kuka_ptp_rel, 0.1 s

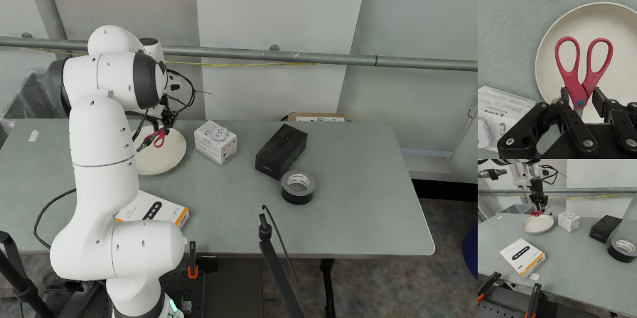R joints 5 29 -2 -108 3 136 22, 630 28 136, -3 0 -100, 36 93 -1, 35. Camera -421 -234 1116, 68 -1 -73, -1 -100 0

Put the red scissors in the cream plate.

PTP_REL {A1 0.65, A2 1.68, A3 0.16, A4 0.47, A5 -0.02, A6 1.21, A7 0.65}
GRIP(0.4)
